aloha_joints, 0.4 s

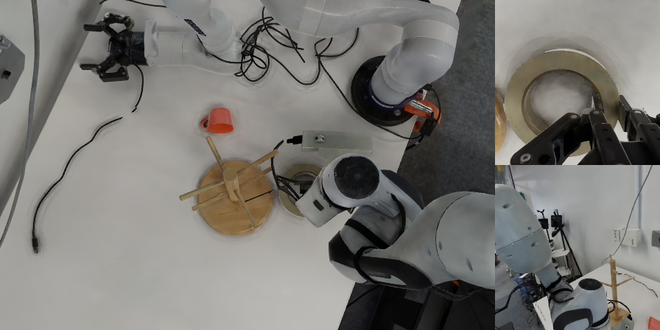R joints -18 30 -2 -135 -5 167 -125, 473 -177 23, 1 -4 -100, -94 -34 0, 20. Camera 573 24 1252, 6 -15 -99, -92 -40 0
[-0.317, 0.530, -0.031, -2.362, -0.084, 2.913, -2.183, 0.23]

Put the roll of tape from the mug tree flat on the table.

[-0.315, 0.531, -0.031, -2.364, -0.083, 2.917, -2.182, 0.71]
